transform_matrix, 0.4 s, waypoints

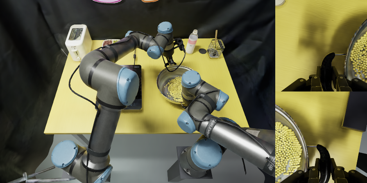R 272 -304 105, 6 -25 -97, -97 -24 0, 24. L 602 -224 100, 5 -24 -97, -97 -24 0, 24. Camera -159 -32 959, 53 2 -85, 1 -100 -3
right matrix: 0.232 -0.971 0.062 0.272 -0.937 -0.240 -0.253 -0.304 0.260 0.001 -0.966 0.105; gripper: 0.024
left matrix: 0.230 -0.972 0.055 0.602 -0.940 -0.236 -0.245 -0.224 0.251 0.005 -0.968 0.100; gripper: 0.024

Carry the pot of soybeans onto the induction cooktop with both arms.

right matrix: 0.257 -0.964 0.072 0.276 -0.931 -0.267 -0.249 -0.300 0.260 -0.003 -0.966 0.135; gripper: 0.000
left matrix: 0.255 -0.965 0.066 0.603 -0.933 -0.263 -0.246 -0.210 0.255 0.001 -0.967 0.132; gripper: 0.000
